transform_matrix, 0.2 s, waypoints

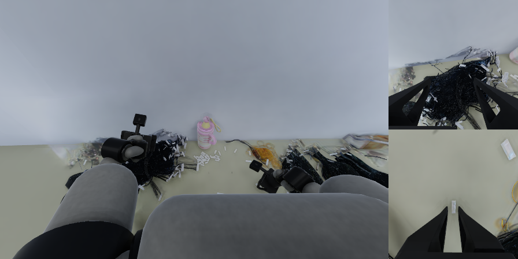R 320 -263 17, 16 18 -97, 71 -70 -2, 21. L 462 290 200, 74 12 -66, -3 -98 -21, 89. Base. Camera 63 62 678, 69 -1 -72, -1 -100 0
right matrix: 0.685 0.712 0.155 0.320 0.688 -0.702 0.183 -0.263 0.239 -0.018 -0.971 0.017; gripper: 0.021
left matrix: 0.673 -0.029 0.739 0.462 -0.172 -0.978 0.118 0.290 0.719 -0.207 -0.664 0.200; gripper: 0.089
base: 0.000 0.000 0.000

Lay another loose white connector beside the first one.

right matrix: 0.675 0.724 0.140 0.327 0.700 -0.689 0.187 -0.262 0.232 -0.028 -0.972 0.034; gripper: 0.045
